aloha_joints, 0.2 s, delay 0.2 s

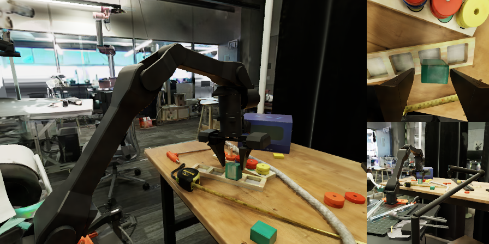R joints 5 126 114 -78 5 -10, 427 20 52, 2 -9 -100, 26 -96 9, 54. Camera 36 -327 283, 54 81 -21, 83 -56 -2
[0.084, 2.199, 1.992, -1.358, 0.089, -0.178, 0.62]

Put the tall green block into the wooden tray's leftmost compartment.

[0.086, 2.197, 1.960, -1.325, 0.097, -0.167, 0.64]
